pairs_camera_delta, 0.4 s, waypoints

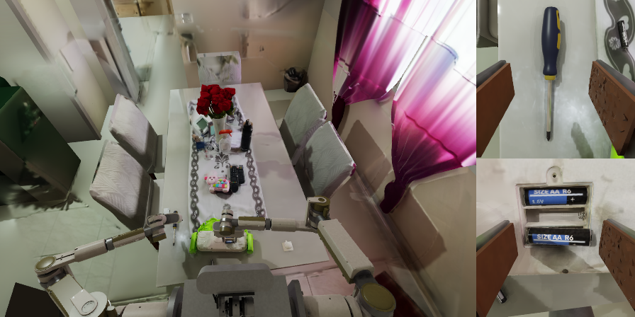R -44 427 1240, 1 64 77, 100 1 -2, 57. L -359 329 1252, -5 27 96, 99 -10 8, 52. Camera 1302, 0 -64 -77

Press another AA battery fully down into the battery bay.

R: position x=-1 y=-4 z=-3 rotation rx=+0.3 ry=-0.1 rz=+0.0 grip=-5 | L: position x=-1 y=+3 z=+1 rotation rx=-0.1 ry=-0.2 rz=+0.2 grip=-1
